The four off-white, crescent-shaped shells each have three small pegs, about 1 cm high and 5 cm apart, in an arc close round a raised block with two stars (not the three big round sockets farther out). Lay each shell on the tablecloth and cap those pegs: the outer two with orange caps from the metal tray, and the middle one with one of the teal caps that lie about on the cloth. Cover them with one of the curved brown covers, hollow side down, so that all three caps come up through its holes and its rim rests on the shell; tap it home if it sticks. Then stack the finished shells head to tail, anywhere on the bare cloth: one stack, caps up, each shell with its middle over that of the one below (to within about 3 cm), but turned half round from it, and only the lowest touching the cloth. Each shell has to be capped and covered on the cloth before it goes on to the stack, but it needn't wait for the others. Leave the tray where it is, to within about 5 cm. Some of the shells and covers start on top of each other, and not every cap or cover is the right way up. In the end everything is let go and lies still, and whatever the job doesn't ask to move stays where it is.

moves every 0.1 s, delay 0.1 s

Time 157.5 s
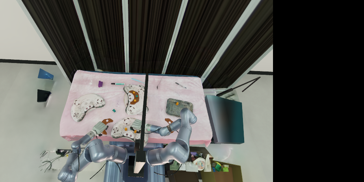C560 R511829341475585454412500547016e597735339 L442837340514598490558500582046e413755254

R500505500 L500499502
hold
hold
hold
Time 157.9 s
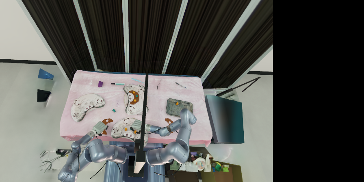C560 R511830341475585454412500547016e597737339 L442837340514598490558500582046e413755254

hold
R500501500 L500506501
R501502500 L500510500
R501502501 L501508499
R501502500 L501506500
R500502500 L501507500
